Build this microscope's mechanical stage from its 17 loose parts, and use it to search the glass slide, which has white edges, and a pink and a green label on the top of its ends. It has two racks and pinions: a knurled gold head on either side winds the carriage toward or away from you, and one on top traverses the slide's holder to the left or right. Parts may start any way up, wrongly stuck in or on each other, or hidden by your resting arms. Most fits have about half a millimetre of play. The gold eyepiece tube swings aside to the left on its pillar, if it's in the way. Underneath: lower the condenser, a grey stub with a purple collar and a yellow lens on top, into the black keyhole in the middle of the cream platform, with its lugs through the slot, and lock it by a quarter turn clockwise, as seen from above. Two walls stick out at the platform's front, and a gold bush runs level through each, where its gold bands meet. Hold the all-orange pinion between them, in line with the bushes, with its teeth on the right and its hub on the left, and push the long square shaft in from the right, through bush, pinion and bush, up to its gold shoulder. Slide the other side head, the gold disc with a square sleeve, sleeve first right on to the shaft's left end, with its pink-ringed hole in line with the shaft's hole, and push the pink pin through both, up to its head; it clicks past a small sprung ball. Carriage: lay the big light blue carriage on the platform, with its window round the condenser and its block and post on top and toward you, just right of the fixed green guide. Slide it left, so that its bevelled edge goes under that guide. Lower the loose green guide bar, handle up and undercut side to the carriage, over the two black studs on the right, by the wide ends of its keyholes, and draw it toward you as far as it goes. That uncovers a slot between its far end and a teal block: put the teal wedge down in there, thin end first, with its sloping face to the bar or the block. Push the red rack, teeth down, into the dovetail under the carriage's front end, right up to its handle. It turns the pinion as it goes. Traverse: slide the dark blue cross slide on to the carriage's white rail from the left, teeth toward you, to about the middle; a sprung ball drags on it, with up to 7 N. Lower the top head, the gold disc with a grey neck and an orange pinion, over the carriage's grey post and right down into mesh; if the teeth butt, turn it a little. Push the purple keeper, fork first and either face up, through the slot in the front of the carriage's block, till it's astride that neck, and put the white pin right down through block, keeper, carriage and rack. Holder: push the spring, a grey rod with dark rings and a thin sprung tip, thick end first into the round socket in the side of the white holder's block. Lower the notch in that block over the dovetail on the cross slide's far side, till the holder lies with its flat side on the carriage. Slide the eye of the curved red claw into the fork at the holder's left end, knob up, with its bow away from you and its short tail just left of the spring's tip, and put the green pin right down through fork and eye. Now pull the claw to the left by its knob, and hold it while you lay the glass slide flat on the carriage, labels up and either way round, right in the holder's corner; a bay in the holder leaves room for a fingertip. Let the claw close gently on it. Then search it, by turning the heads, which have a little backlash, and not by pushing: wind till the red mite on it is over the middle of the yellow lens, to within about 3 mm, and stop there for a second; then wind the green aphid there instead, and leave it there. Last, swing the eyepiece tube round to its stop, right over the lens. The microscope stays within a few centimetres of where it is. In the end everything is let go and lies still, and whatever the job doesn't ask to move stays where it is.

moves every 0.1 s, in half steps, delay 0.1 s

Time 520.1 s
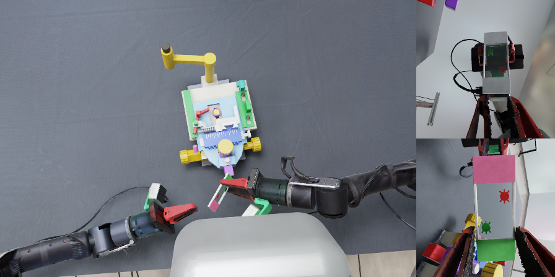C576 R510714276412544516463413534033 L492716264593478530471408525019

hold
hold
L510498503500500500528
L518496507500502498528
L524492508500502496516
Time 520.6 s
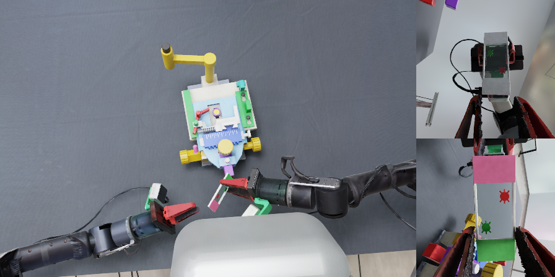C576 R510714276412544516463413534033 L493716264593478530470408526038

L521494510
L519494509
L517496509502502500500
L515494509
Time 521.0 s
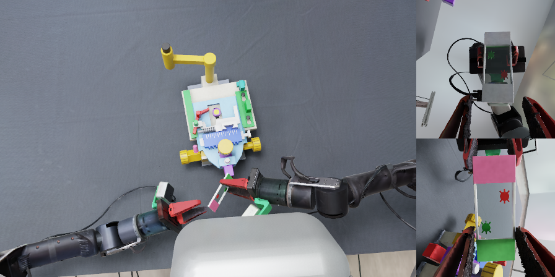C576 R510714276412544516463413534033 L497715265593477529469409527046

L513494509502500498500
L509496509
L510498507
L508498507
